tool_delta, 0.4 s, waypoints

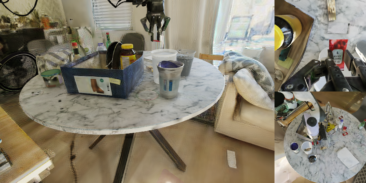R 80 96 731, -1 100 2, 98 0 20, 27. Camera 280, -2 46 89, 100 5 0

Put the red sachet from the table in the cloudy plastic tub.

R418508497501499499473
